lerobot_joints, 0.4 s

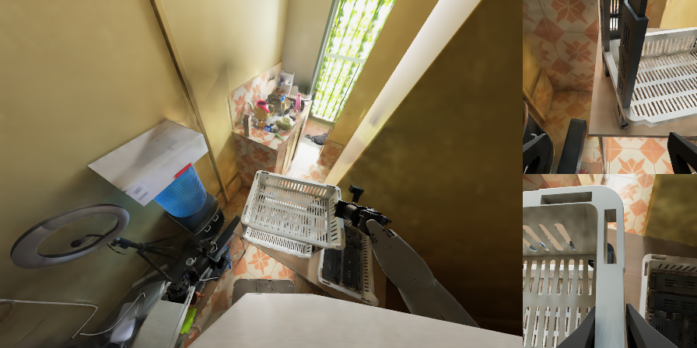R joints 20 -38 4 129 -82 -42 -59, 439 -300 389, 62 -6 -78, -23 -97 -11, 21. L joints -47 19 4 -117 6 4 22, 302 231 259, 78 -43 -45, -48 -88 0, 89. Torso joints -30. Base. Camera 160 58 993, 60 -1 -80, 1 -100 2
{"right_j1.pos": 19.6, "right_j2.pos": -37.6, "right_j3.pos": 3.7, "right_j4.pos": 129.4, "right_j5.pos": -82.0, "right_j6.pos": -42.1, "right_j7.pos": -59.3, "right_grip.pos": 23, "left_j1.pos": -47.4, "left_j2.pos": 18.6, "left_j3.pos": 4.5, "left_j4.pos": -116.9, "left_j5.pos": 6.4, "left_j6.pos": 4.1, "left_j7.pos": 22.4, "left_grip.pos": 99, "t1.pos": -30.0, "forward.pos": 0.0, "left.pos": 0.0, "turn_left.pos": 0.0}

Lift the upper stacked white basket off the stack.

{"right_j1.pos": 19.5, "right_j2.pos": -27.5, "right_j3.pos": 1.8, "right_j4.pos": 129.9, "right_j5.pos": -75.6, "right_j6.pos": -48.7, "right_j7.pos": -59.5, "right_grip.pos": 0, "left_j1.pos": -47.4, "left_j2.pos": 18.6, "left_j3.pos": 4.5, "left_j4.pos": -116.9, "left_j5.pos": 6.4, "left_j6.pos": 4.1, "left_j7.pos": 22.4, "left_grip.pos": 99, "t1.pos": -30.0, "forward.pos": -0.1, "left.pos": 0.0, "turn_left.pos": 0.0}
